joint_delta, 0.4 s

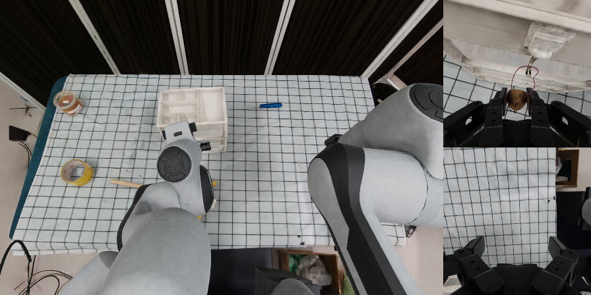R joints 0 -40 0 -153 1 112 45, 333 -247 317, -1 1 -100, -100 0 1, 85. L joints 59 -20 -95 -158 -60 179 -46, 436 113 142, 45 5 -89, 33 -94 12, 26. Camera 156 -3 885, 37 2 -93, 9 -100 1

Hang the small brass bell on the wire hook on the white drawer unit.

L506496492500501498498474
